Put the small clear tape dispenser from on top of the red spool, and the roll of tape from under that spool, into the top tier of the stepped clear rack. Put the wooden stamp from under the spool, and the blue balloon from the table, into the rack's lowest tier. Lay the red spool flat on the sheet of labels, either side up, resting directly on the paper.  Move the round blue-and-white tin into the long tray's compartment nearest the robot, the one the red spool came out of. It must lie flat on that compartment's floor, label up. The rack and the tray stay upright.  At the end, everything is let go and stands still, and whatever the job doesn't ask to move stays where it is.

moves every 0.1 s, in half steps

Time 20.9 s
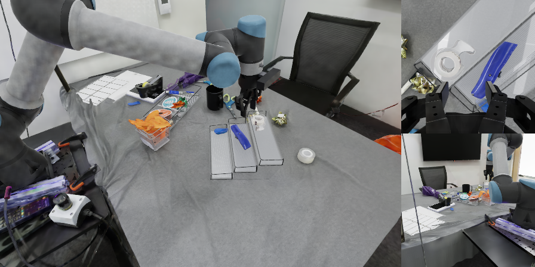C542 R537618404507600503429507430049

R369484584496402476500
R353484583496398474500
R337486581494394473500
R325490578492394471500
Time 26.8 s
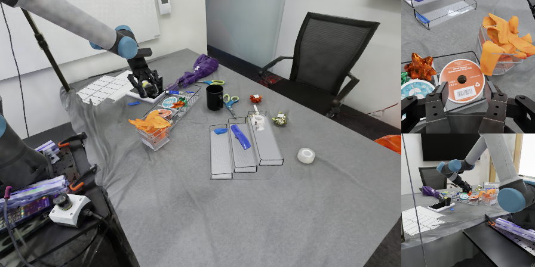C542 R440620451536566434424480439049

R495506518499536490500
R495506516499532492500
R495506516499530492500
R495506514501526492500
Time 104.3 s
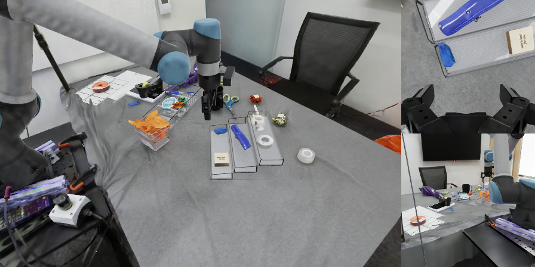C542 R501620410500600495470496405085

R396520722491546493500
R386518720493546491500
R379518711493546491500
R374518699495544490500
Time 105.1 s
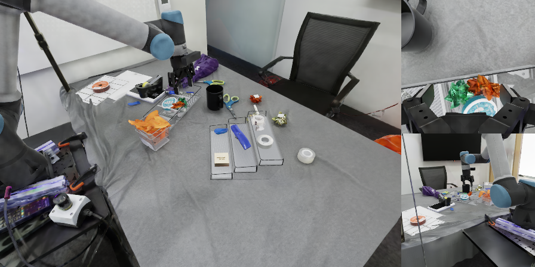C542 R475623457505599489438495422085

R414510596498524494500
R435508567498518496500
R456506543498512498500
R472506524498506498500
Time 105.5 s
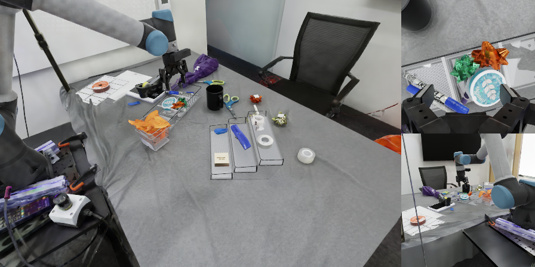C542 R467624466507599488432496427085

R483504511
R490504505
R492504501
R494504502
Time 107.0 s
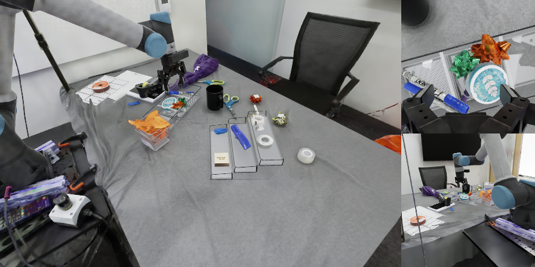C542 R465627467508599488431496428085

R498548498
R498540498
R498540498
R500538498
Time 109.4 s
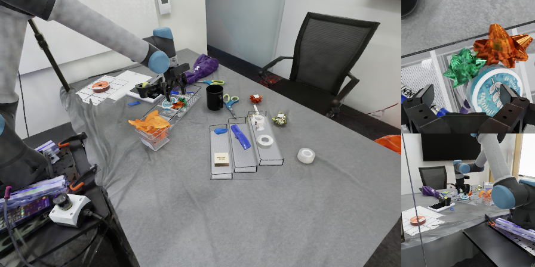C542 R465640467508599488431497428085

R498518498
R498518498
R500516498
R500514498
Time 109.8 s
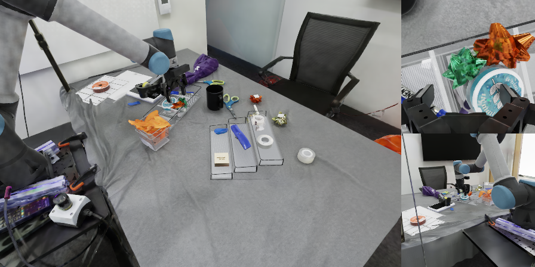C542 R465641467508599488431497428085

R500512498
R500510498
R500510498
R500508498
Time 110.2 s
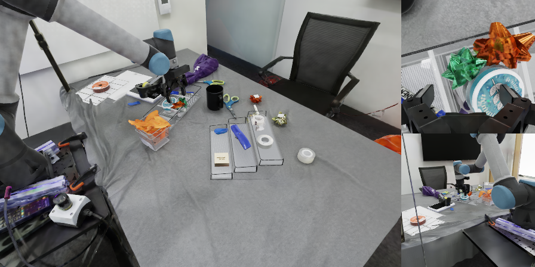C542 R465642467507599488431496428085

R500506498
R500504500
hold
hold
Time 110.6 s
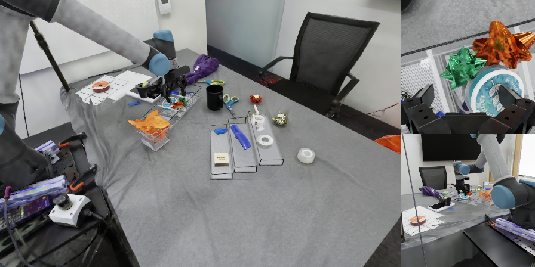C542 R465643467507599488431496428085

hold
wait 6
R502496502500504502494
R504494506498506504494
R503492508496508506488
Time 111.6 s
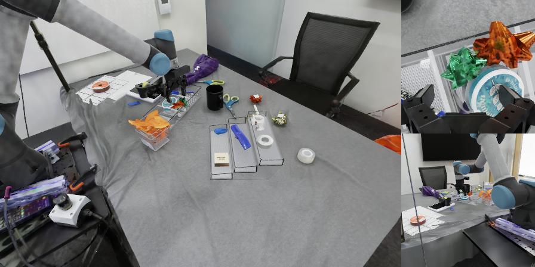C542 R465642467506599487430495428084

R505492510495510508488
R505492512495512510485
R505492514493512511488
R505492516493514513485
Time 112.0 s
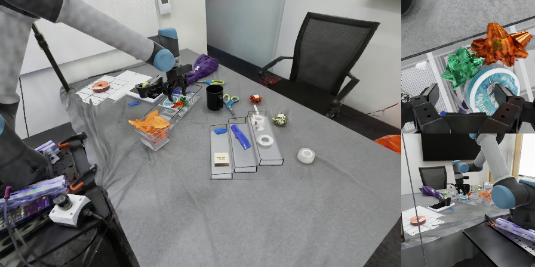C542 R467641468502599485427491432072

R503492516493514513488
R503492518493518515485
R503492518493520517488
R505492518492524519485
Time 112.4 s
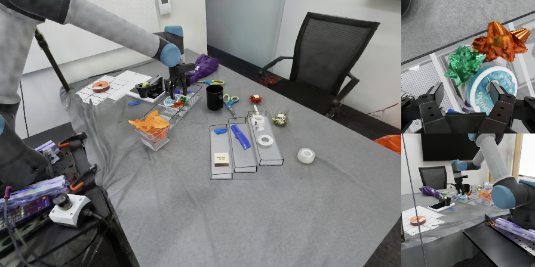C542 R467640470495598482423485438060

R505494518492528523488
R503496514493522517491
R501498510495516514494
R500500506497508508500
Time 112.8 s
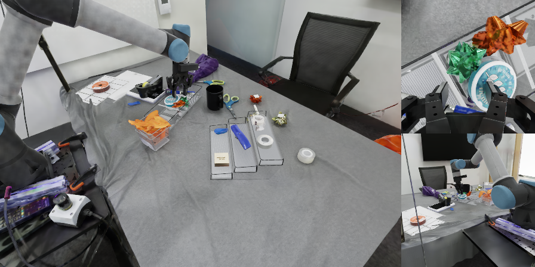C542 R468639472485597480419477446049

R500500502498504504500
hold
hold
R498486500
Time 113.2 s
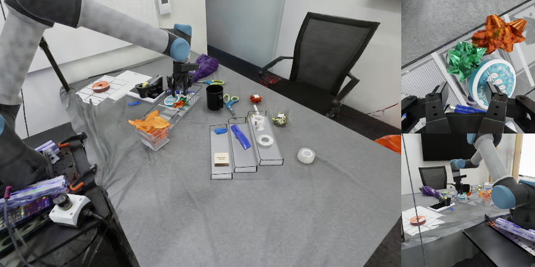C542 R468639472484597480419476447049

R498472498
R490470495507496491536
R485468491514492481536
R483472491514492479536
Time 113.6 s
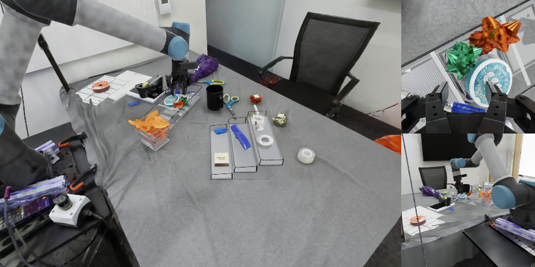C542 R467637472485597481419477447049

R479478488516490475536
R477484488518490473528
R477488488518488473512
R477490488518488473500
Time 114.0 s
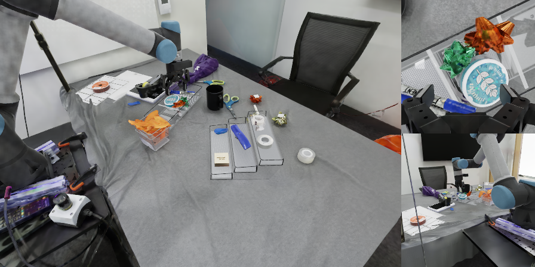C542 R465635470497599488419491442085

R477490488516490475500
R479490488516490477500
R481490488514492479500
R483490491514492481500
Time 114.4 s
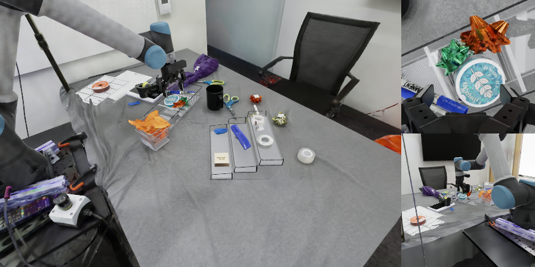C542 R462635469507600495421502438085

R483490491511492483500
R485492493511494483500
R487492493509494487500
R489492493507494487500
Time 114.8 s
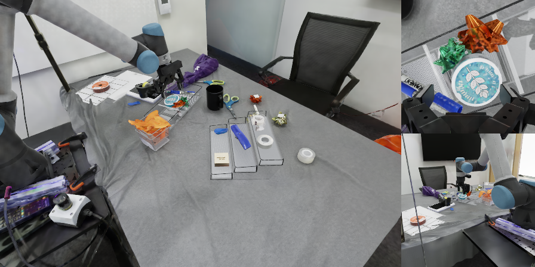C542 R461635468513599499423510437085

R489492493507494489500
R491492493507496489500
R490492495507496491500
R490492495507496491500
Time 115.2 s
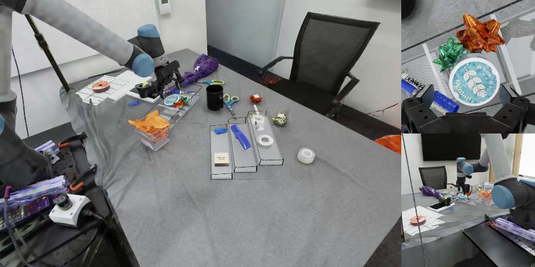C542 R460635468517598502425515436085

R490492495507496491500
R490492495505496490500
R492492495505496490500
R492494495505496492500
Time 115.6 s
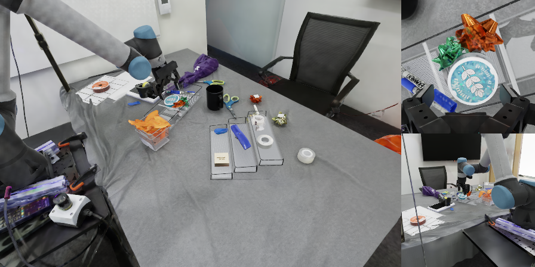C542 R459634467521598504426518435085

R492494495505496492500
R492494495505496492500
R490492495507496491500
R490492495507496491500
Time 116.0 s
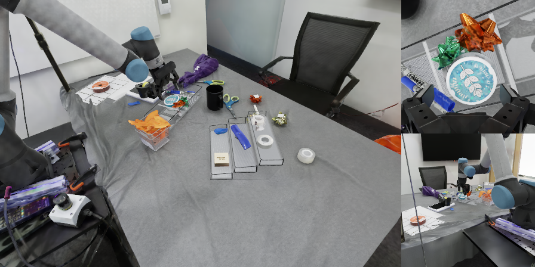C542 R458634467523597506428522435085

R492492495505496492500
R494492496504498494500
R496494498
R496494498
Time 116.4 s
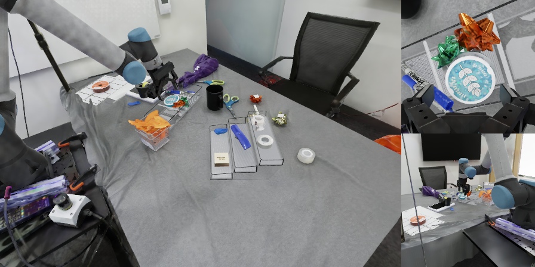C542 R457634466525596508429524434085

R498494498
R498494498
R498496498
hold
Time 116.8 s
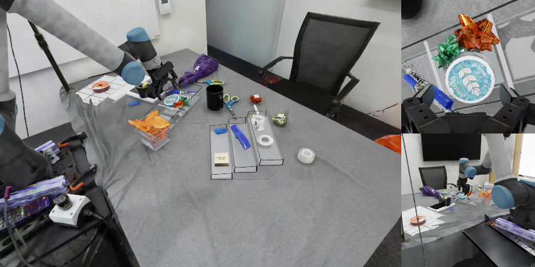C542 R457634466526596509429525434085

hold
hold
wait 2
R502508500496502506500
R504516500493504511500
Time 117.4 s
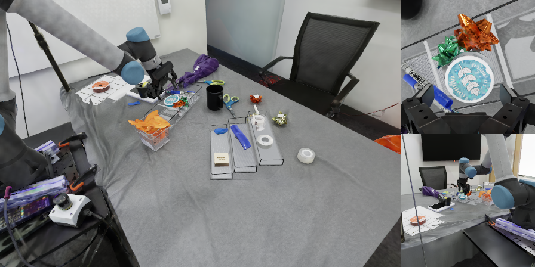C542 R457634466526596509429525434085

R504520502493506513500
R504524502493506515500
R504524502493506515500
R504524502493504513500
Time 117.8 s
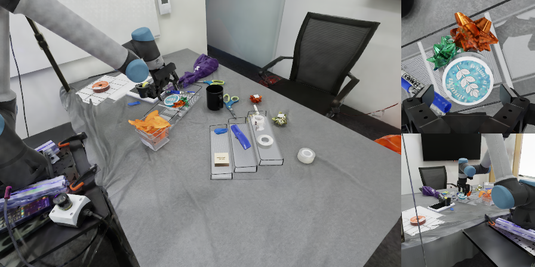C542 R457635466521598506426519435085

R504522500495504512500
R504522500495504508500
R504520500498502506500
R504520500
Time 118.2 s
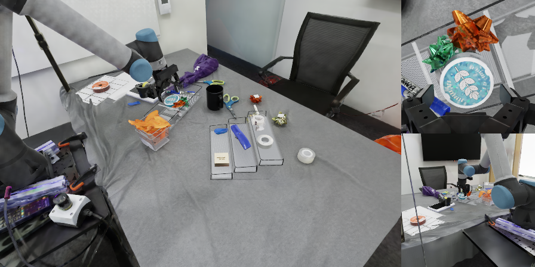C542 R458638466516599503425515436085

R504518500
R504518502
R504516502
R504514502
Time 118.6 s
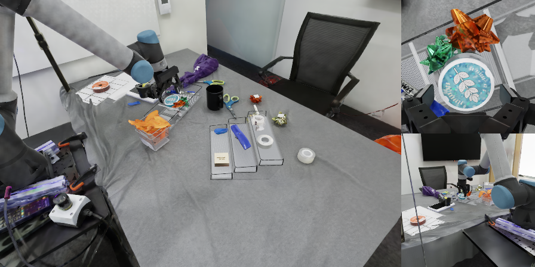C542 R458639466516599503424514436085

R504512502
R502512502
R502512502
R502512500
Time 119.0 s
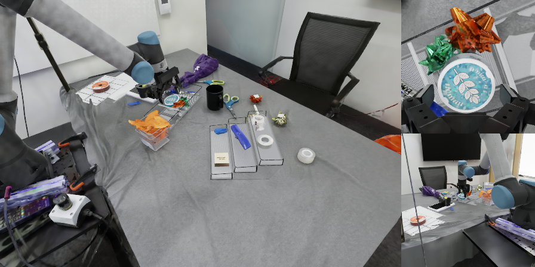C542 R458640466516599503424514436085

R502512500
R502514500
R502514500
R502514500
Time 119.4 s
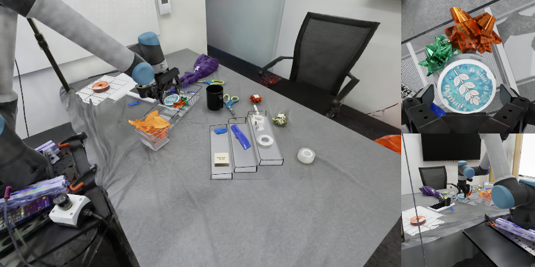C542 R458641466516599503424514436085

R502514500
R502514500
R502512500
R502510502
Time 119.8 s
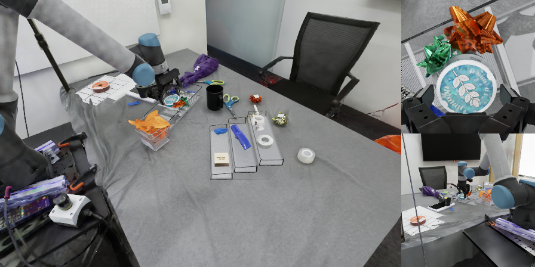C542 R458642466516599503424514436085

R502508502
R502506502
R500504502
hold
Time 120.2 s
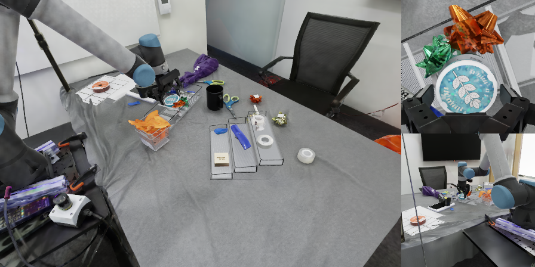C542 R459643466516599503424514436085

hold
hold
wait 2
R500500500500500500460
R500500500500500500460
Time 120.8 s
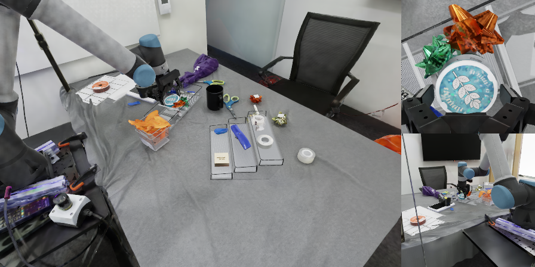C542 R459643466516599503424514436085

R500500500500500500460
hold
R500500500500500500460
R500500500500500500460
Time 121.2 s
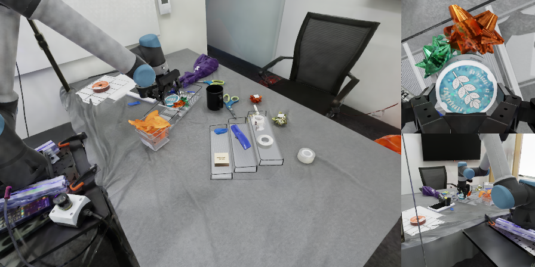C542 R459643466516599503424514436072

R500500500500500500460
R500500500500500500460
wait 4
R498494494
R495490490
R493480483
R492470479
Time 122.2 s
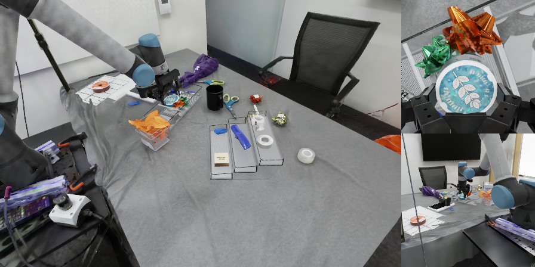C542 R458642466516599503424514436072

R492456477
R494444479
R488430475
R482418471
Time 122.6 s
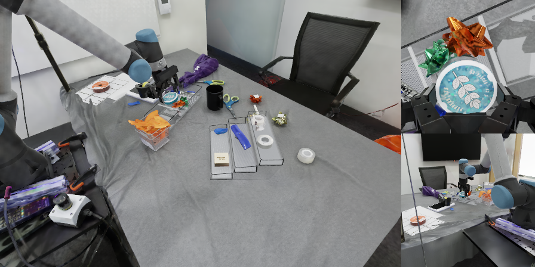C542 R457636464516599503424514436072

R484432475
R488450479
R491470485
R495484490
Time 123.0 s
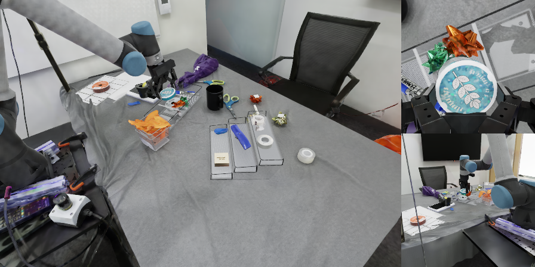C542 R456630461516599503424514436072

R498492494
R498496496
hold
hold
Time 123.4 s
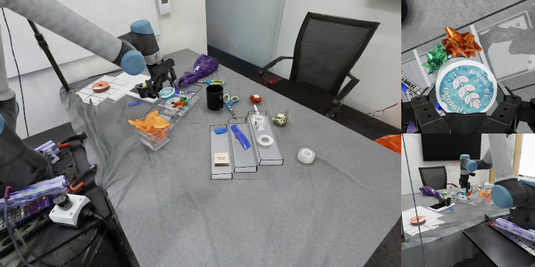C542 R455629461516599503424514436072

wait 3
R497500492498484502490
R491500483496468504490
R486500475494454506490
R482498469492444505490
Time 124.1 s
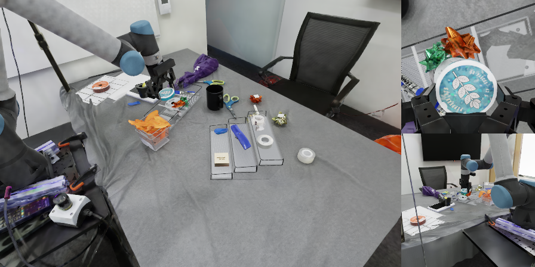C542 R454629459514599503431512428072

R481496464491440507490
R481496462491438507490
R481496462491436507490
R481498460491436507490
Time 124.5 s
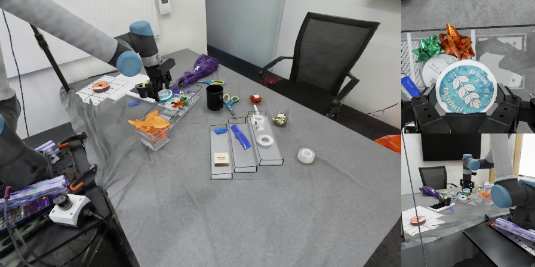C542 R452629455510599503452507413072

R485500461491434507490
R487502461489434507490
R489504463489434507490
R491504463489436507490
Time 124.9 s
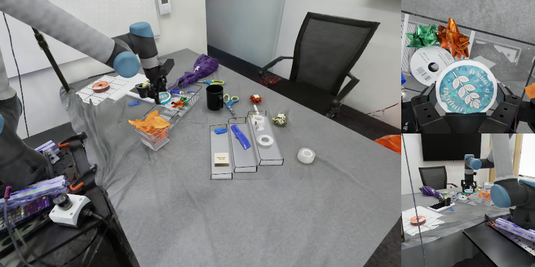C542 R450629450507600501477502403072

R495506463491436507490
R499508464491436507490
R501510464491436507490
R503514464489436507490
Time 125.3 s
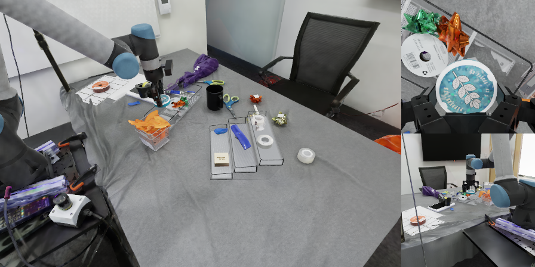C542 R450630446504600499504499400072

R503518466490438505490
R503522468492440505490
R502530472494456506490
R502538476496470504490
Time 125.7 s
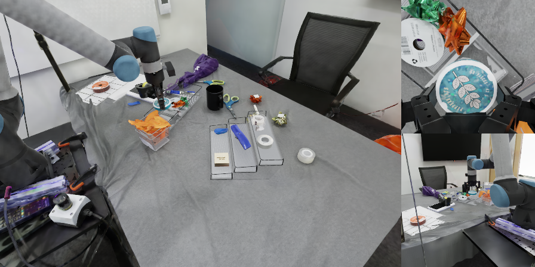C542 R451632442502600496528496404072

R501544482496484504490
R501548486498492502490
R501550490
R501552492
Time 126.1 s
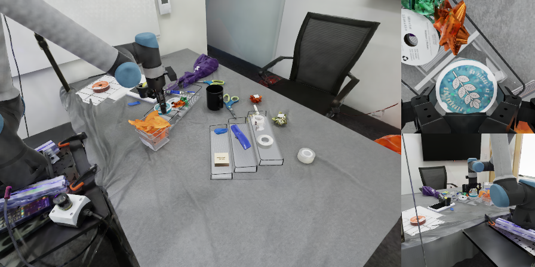C542 R451637441502600496533495406072

R501552492
R499552492
R497552490
R495550488
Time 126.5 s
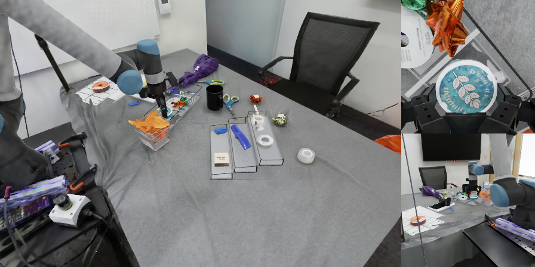C542 R451642440502600496533495406072

R495550490
R497550490
R496540494
R498528496
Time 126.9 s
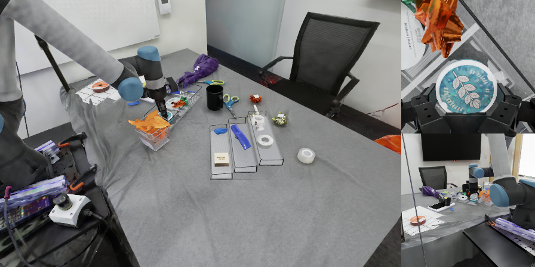C542 R450648439502600496533495406072

R498518496
R498512498
R498508498
R498506498
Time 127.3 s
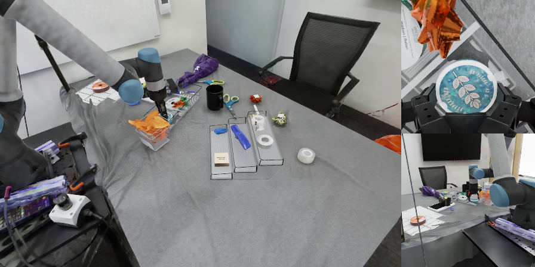C542 R450649439502600496533495406072

R498506498
R500504498
R500502498500500500514
R500500500500500500507
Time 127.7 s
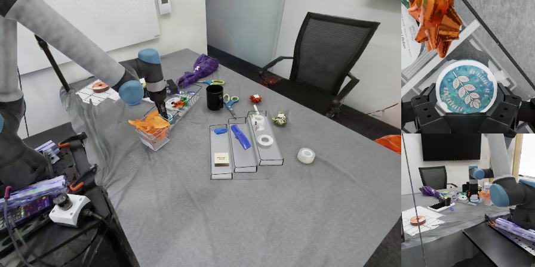C542 R450650439502600495533495406072

R500500500500500500507
R500498500500500500507
R500498500500500500507
hold
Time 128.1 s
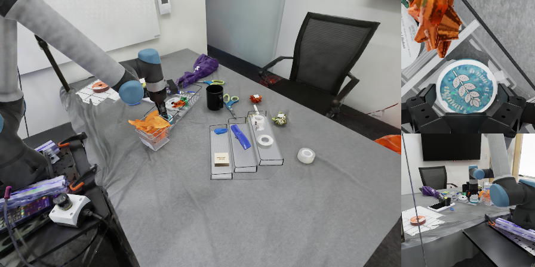C542 R450650438502600495533495406080

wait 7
R502488502
R502478502
R504458504
R505442508
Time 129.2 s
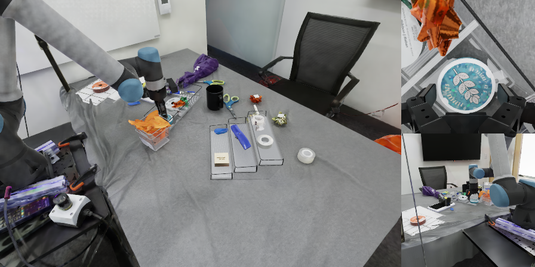C542 R450647438501600495533495406080

R509426513
R511412517
R507396519500500500506
R501382518500500500506
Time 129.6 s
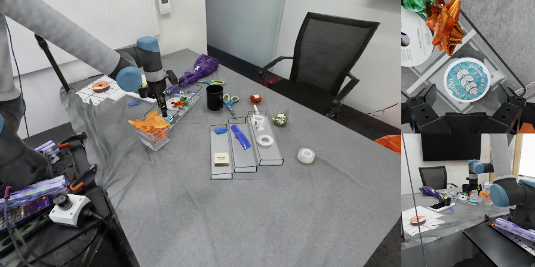C542 R451638440501600495533495406080

R494366520500500500506
R490354519500500498506
R491384515
R493418511
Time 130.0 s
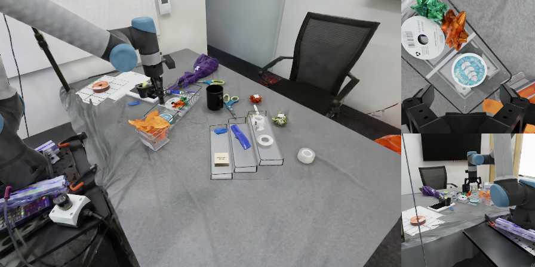C542 R450622441501600495533495406085

R495452508
R498474506
R500488506
R500494504
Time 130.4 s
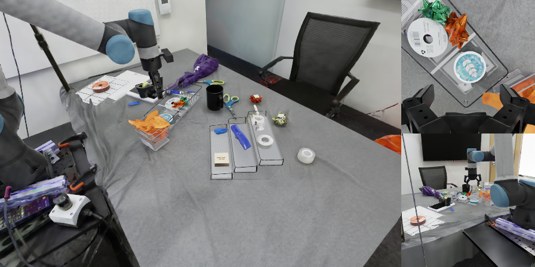C542 R450617442502600495533495406085

hold
hold
hold
R502504500
hold
R500504500
R500504500
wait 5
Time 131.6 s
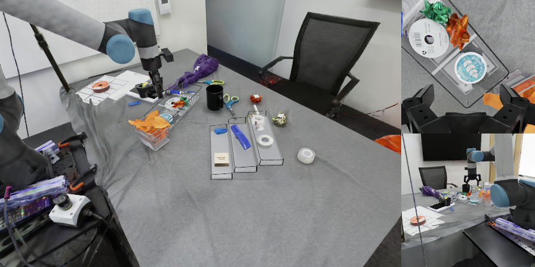C542 R450618442502600495533495406085

hold
R484504521500498500500
R438516571502494502500
R373532636504490502500
R302548693506486502500
R324542665506488502500
